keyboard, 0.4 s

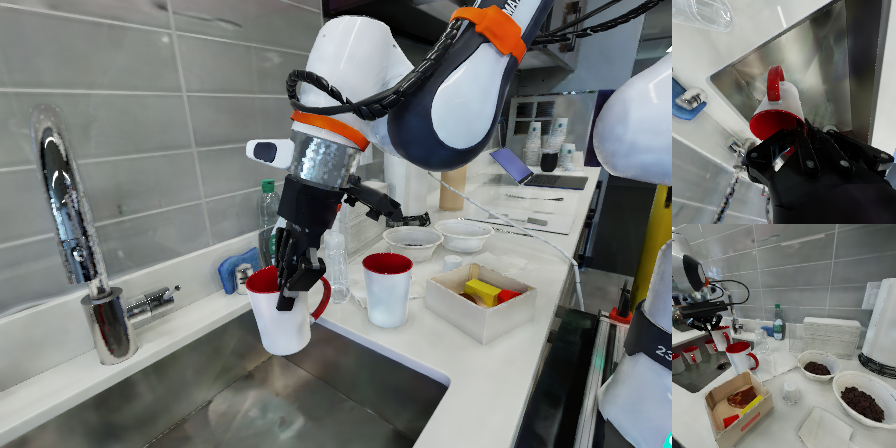R -79 229 382, -31 95 -6, 41 8 -91, 9. Camera 354, -1 31 95, 100 4 0

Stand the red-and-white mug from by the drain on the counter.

> d46 r38 w16 q12 x9
